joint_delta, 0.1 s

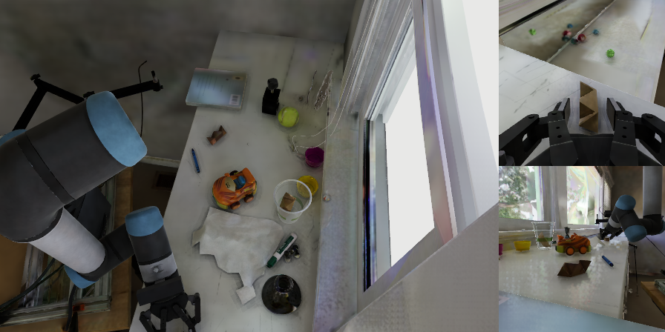R joints -226 -45 139 -238 -106 12, 406 -333 25, 33 -75 -57, -92 -40 0, 44. Camera 567 -425 933, -4 52 -85, 100 8 0

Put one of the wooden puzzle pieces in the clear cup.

R500504498499500500460
